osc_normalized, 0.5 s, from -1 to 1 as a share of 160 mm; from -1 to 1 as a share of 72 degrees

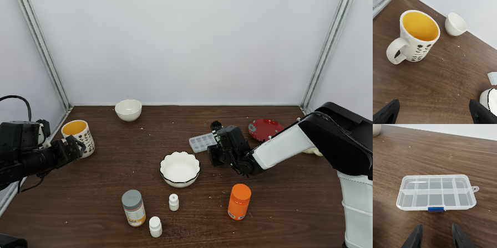R 410 -106 34, 78 29 -56, 35 -94 0, 37. L 285 347 144, 79 -13 -60, 18 -88 43, 89. Camera -193 -8 648, 78 1 -63, 1 -100 0

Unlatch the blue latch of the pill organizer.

[0.072, 0.030, -0.145, -0.003, 0.003, 0.000, 0.16, 0.000, 0.000, 0.000, 0.000, 0.000, 0.000, -1.00]
